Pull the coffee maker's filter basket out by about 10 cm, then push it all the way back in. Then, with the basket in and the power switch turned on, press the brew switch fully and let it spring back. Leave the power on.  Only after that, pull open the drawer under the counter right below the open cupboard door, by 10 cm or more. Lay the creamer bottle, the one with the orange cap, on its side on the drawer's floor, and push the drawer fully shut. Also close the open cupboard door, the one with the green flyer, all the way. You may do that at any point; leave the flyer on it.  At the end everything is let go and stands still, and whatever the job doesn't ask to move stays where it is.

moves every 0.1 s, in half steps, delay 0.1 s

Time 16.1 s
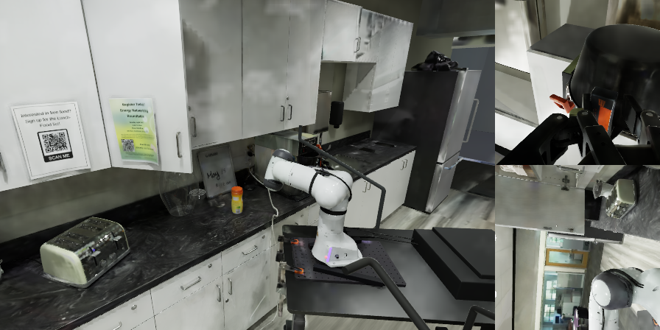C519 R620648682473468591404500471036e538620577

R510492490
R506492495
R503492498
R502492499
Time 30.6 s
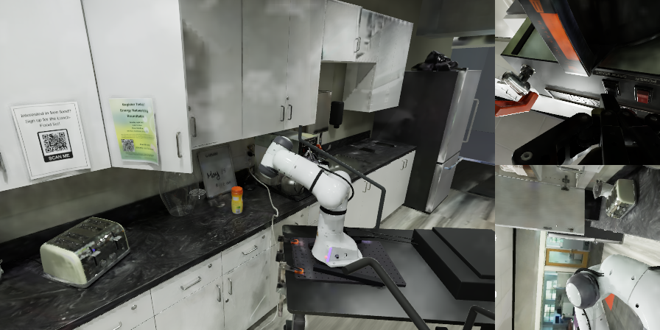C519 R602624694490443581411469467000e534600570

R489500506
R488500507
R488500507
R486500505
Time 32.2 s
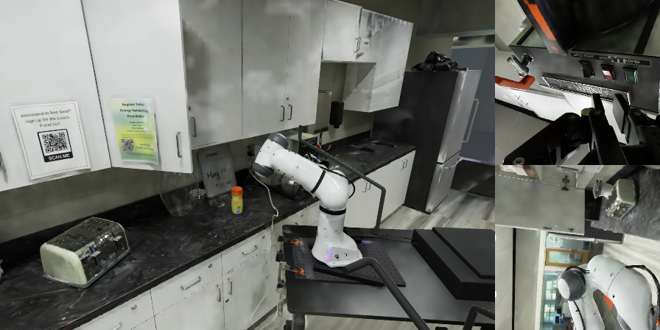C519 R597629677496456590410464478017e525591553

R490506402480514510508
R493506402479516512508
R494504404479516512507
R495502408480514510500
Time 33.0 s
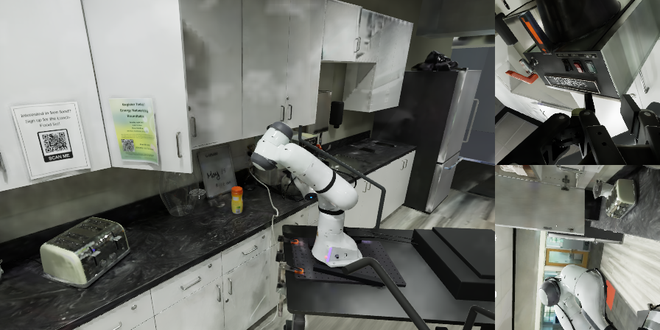C519 R587633657506475597410456494033e525573524

R518492458496510505500
R520492464498510507500
R521490466499510506500
R520490467499508506500e514482466
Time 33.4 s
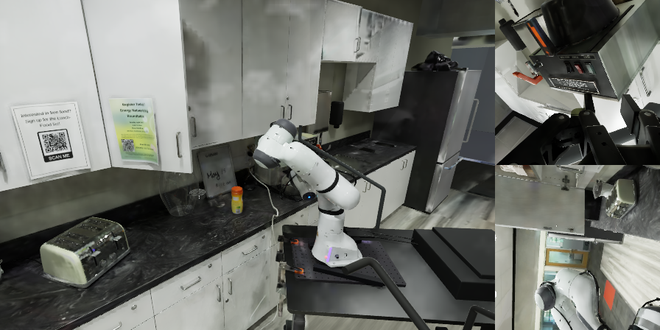C519 R586634654508479597411455497033e527569518

R521488471501508504500e510488470
R523486474502508503500
R524484479505508504500
R527482482505508504500
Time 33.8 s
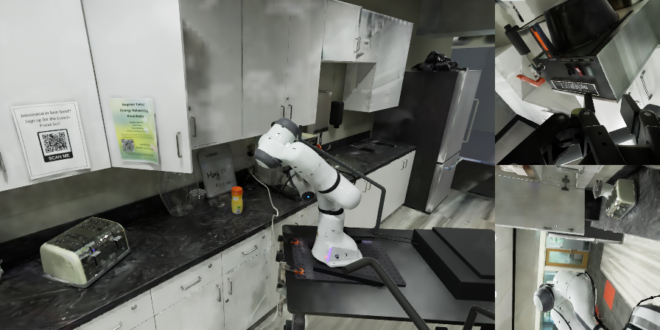C519 R584635652508482598411454499033e528568515

R529482485505508504500
R529480485507508502500
R527480486507508502500
R527480486508508504500
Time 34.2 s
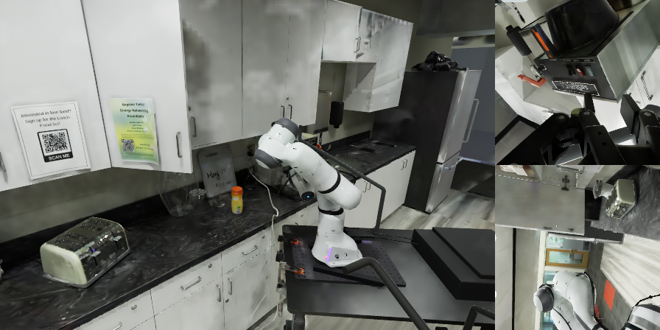C519 R585634651509482598411454500033e528568514

R521484488507506502500
R514488492
R506492495
R502494499
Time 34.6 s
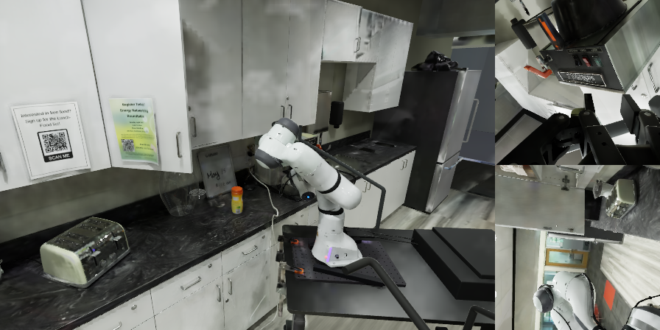C519 R588633650513480597412453502033e528567514

R497496500
R496498501
R498498501
hold
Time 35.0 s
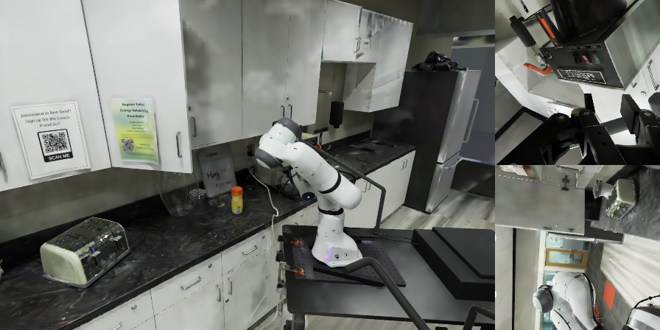C519 R588632650512479597412453501033e529567514

hold
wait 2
R493506501500500503500e500498497
R474516495497498512500e506494488
R441532490495498526500e514486472
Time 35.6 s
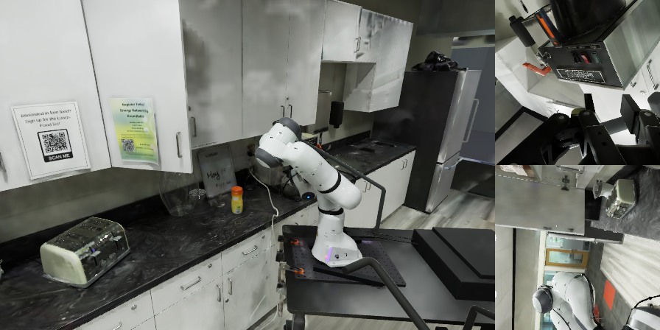C519 R588632649513479597412452501033e530566512

R400558476489496544500e523478452
R358586460482494562500e532472437
R318612438473490576500e544466426
R282634408463490589500e555462424
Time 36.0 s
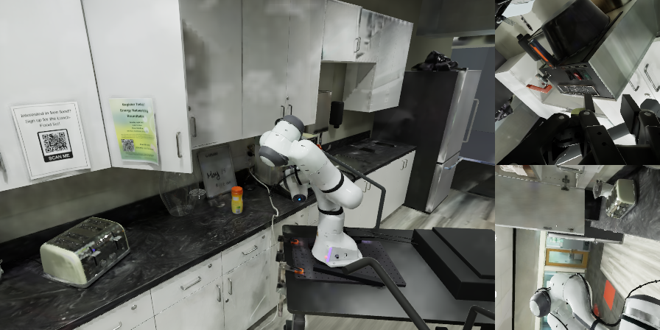C519 R571641644515488598426433503033e534562506

R337602426470492569500e541472448
R316614397462492575500e549468452
R295630355451492584500e558464458
R337606381459494567500e546472472
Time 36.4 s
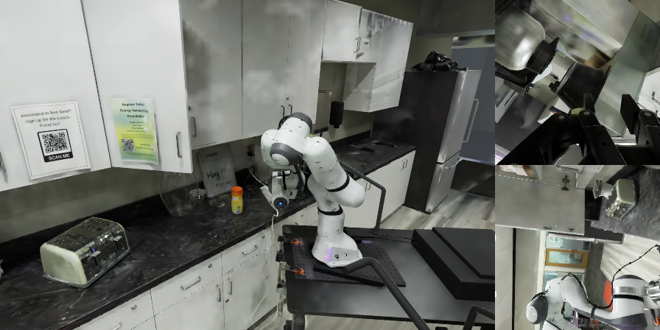C519 R543658629511511599454413515033e542557496

R301612331448490573500e557468469
R285620274434492579500e564466471
R331594314445494563500e549474482
R314588262438492563500e557472482
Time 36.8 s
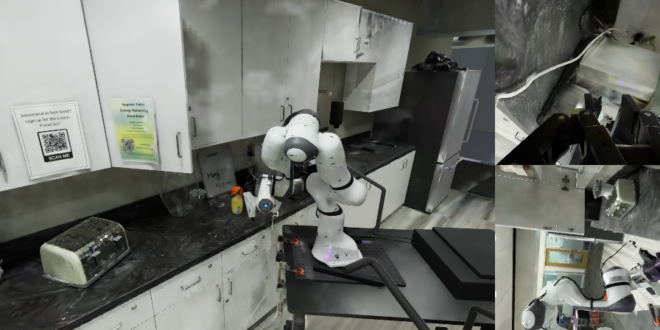C519 R513675600497539592482409537033e550552491

R383558335454496545500e537482492
R361560271439496552500e545478493
R353554215426494555500e552476495
R385540266440496544500e540482497
